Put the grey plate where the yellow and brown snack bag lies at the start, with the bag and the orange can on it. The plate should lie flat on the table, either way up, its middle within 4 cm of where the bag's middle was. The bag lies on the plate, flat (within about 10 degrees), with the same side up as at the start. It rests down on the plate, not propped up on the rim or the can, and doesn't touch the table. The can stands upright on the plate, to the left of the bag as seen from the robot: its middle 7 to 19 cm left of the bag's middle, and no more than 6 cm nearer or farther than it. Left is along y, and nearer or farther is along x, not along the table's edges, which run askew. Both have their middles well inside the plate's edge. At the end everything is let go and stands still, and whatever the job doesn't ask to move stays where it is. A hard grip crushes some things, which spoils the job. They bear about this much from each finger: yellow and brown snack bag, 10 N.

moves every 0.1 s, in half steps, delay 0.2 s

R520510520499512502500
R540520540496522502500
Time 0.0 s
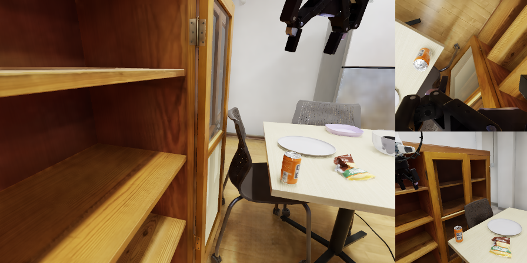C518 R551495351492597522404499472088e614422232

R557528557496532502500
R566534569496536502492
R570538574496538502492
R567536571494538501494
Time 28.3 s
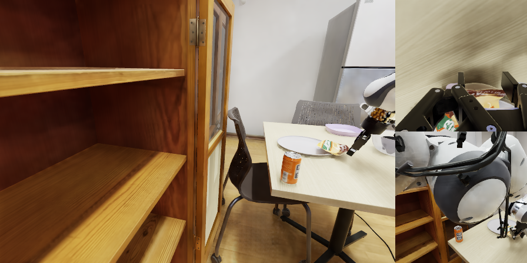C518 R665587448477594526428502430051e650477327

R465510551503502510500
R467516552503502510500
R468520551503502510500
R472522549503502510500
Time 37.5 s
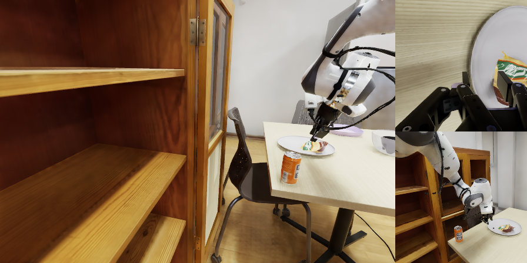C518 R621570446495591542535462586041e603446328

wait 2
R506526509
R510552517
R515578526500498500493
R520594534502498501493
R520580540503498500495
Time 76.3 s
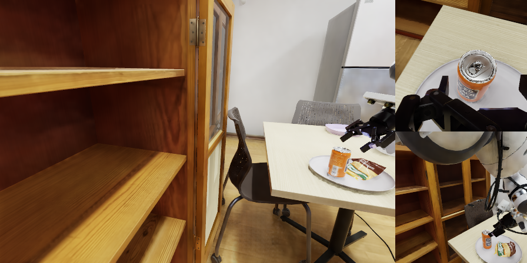C518 R637562414429571498495497600088e646455318

R575374488497502446500
R553418485497502460500
R532460484496502475500
R516498485495502489500
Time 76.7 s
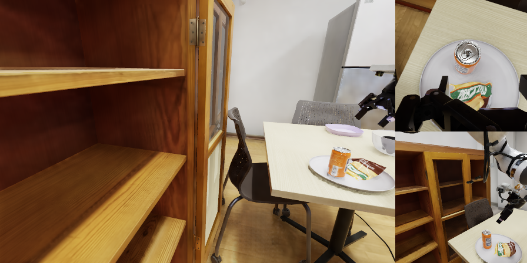C518 R648541415448586499494497600088e640443313

R511518485495502494500
R512522491495502496500
R511518495
R508510503
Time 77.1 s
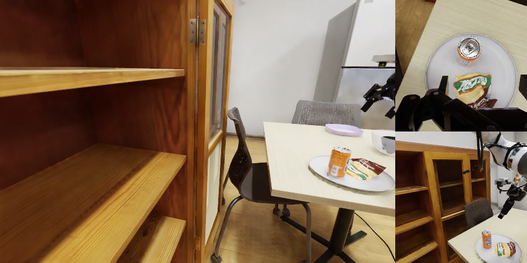C518 R649540413451587498494499600088e637439311

R504506508
R501504508
R503504510
R504504508
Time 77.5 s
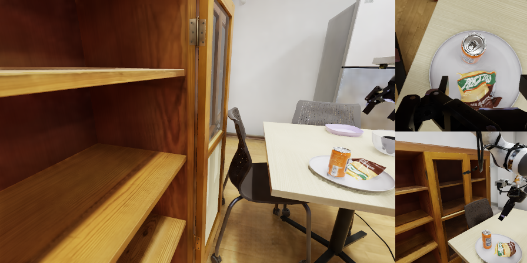C518 R649541412453588497494501600088e637439311

R504502505
R502502504
R502500504
R502498504
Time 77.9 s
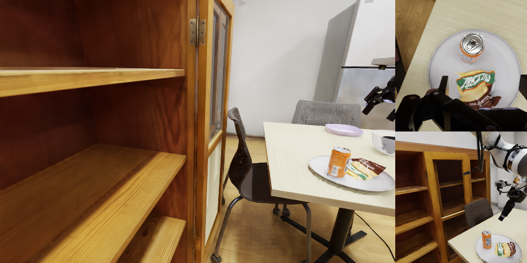C518 R650541413453588497495500600088e637439311

R500498503
hold
hold
hold
hold
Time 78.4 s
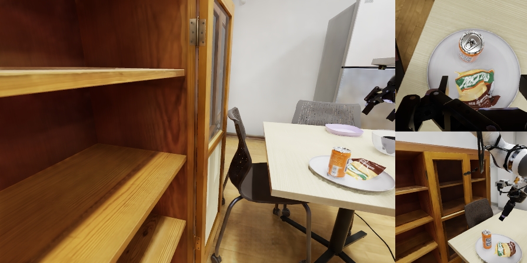C518 R650541413453588498495500600088e637440311

hold
hold
hold
hold
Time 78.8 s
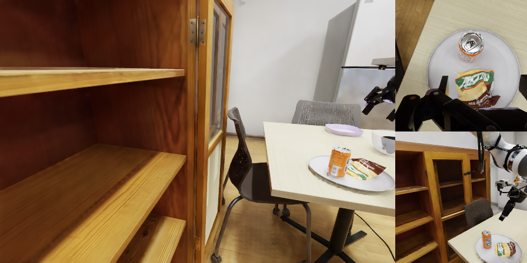C518 R650541413453588498495500600088e637440311

hold
hold
hold
hold
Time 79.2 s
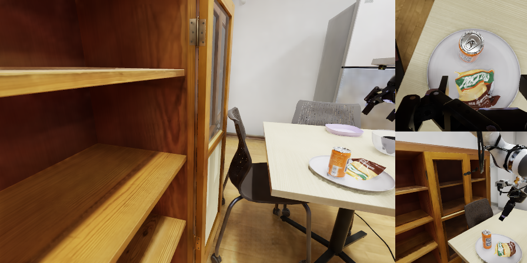C518 R650541413453588498495500600088e637440311

hold
hold
hold
hold
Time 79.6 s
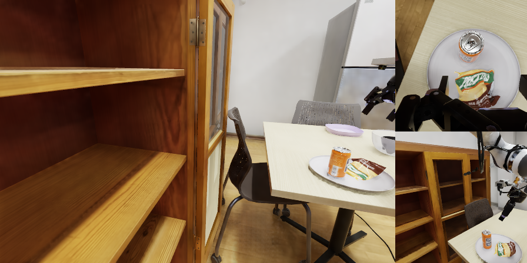C518 R650541413453588498495500600088e637440311

done
